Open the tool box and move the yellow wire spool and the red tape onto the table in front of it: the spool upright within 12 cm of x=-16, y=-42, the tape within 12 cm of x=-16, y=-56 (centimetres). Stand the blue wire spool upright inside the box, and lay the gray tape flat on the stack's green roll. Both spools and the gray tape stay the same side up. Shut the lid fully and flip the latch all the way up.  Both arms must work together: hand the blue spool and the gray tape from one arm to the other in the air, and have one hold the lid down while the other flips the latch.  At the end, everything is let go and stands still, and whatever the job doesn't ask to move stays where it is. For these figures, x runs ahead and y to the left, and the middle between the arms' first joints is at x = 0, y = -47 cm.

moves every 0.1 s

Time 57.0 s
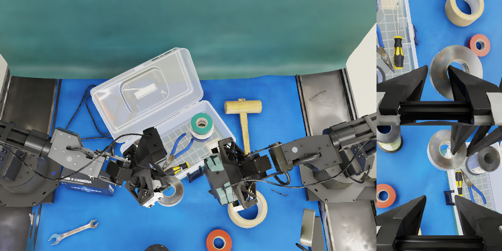C566 R514690296442581500464475590037 L492707301563577507537478410026

R491490493503496504500 L514485504498501498490
R493491494502497503500 L512486503498501497490
R493490495502497503500 L511486501499501497490
R493490494502497504500 L512486503499501497490
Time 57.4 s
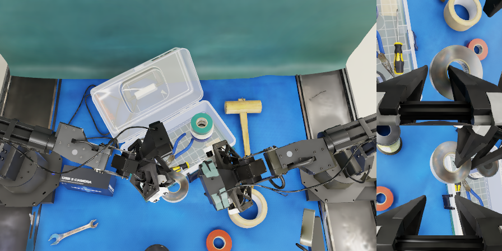C566 R511690295441581500462472588037 L495705302563577506536477410026

R494490494502498504500 L511487503
R495490494502497504500 L510488503
R495490494502498503500 L510487503500501497490
R494489495502498503500 L511487502500502497490
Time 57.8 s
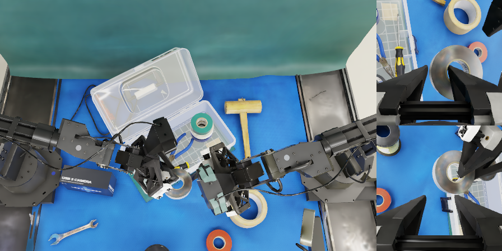C566 R510690293440580501461470587037 L497703304563577505535477409026

R496489495501498503500 L509488501499502497490
R498489497500499503500 L506490500
R499489497500499503500 L505491498
R499489497500499503500 L505491498
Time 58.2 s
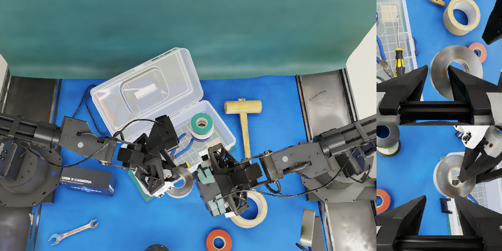C566 R509690293440580502461469587037 L498703305563577504535477409026

R499489497500499503500 L505490498500500497490
R499489497500499503500 L505491498
R500491497 L503494498
R500493498 L502496498
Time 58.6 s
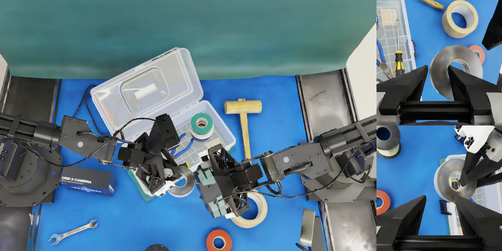C566 R509689292439579501460468586037 L499701305564576505535476409026

R501494500 L501497498
R501496500 L501498499
R501496501 L501498499
R500498500 L500499498
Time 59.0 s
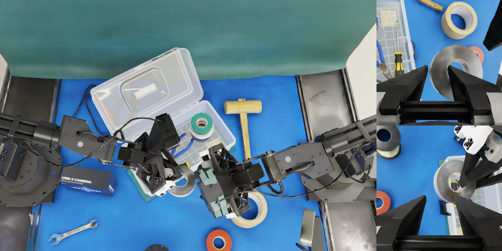C566 R509688292439579501461468586037 L499701305565576505535476409026

hold
hold
hold
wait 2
R495506500
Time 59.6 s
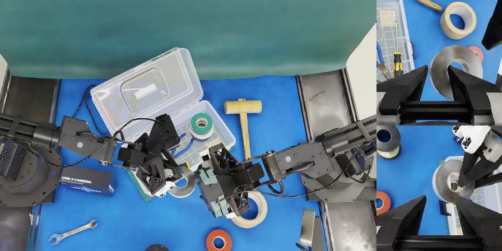C566 R509688292438579501461468586037 L499700304565576505534476409026

R490512499
R491513499
R490518501
R489519502
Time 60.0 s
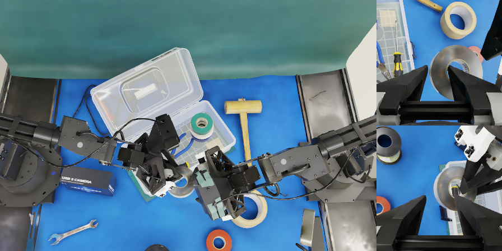C566 R506690291437578500461468586037 L499700304565576505534476409026

R489520503
R491517504
R492515506
R492514506
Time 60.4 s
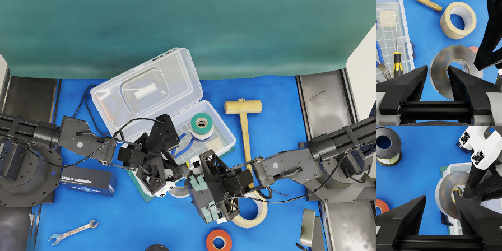C566 R504693290437578500460468586037 L499700304565576505534476409026

R493514505
R493514506
R492514506
R494513506
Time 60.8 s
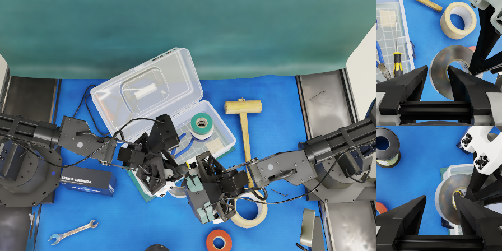C566 R502695290437578500460468586037 L499700304565576505534476409026

R496511506
R498508505
R498507505
R498508505
R498509505
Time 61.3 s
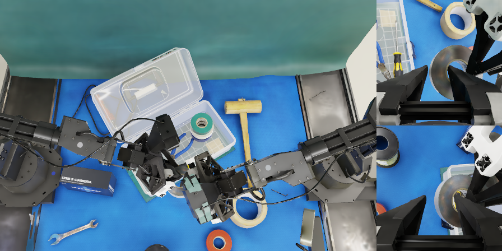C566 R501696290438578500460468586037 L499700304565576505534476409026

R499507505
R499504503
R500502501
R500501501
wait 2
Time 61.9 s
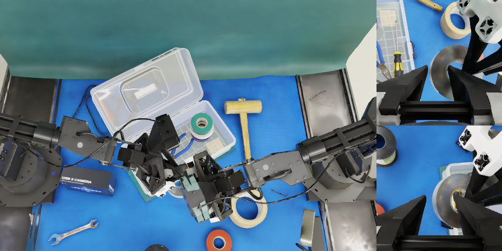C566 R501697291438579501461468586037 L499701304565576505534476409026

R500501501500500500462
R500501501500500500462
R501501499500499499474
R501500500500499500474
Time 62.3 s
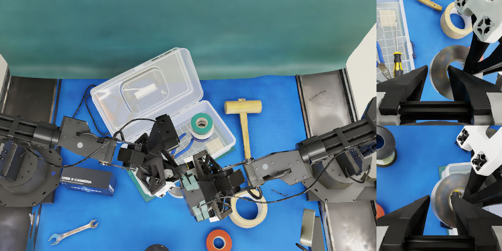C566 R501697292438578501461468586027 L499701304565576505534476409026

R501500499500499500474
hold
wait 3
L501499500500500500514
L501499500500500500511
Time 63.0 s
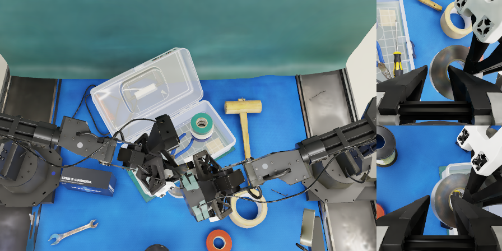C566 R501697292438579500460468586027 L499701304565576505534476409031

L500500500500500500509
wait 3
L498496500
L496494500
L490487501
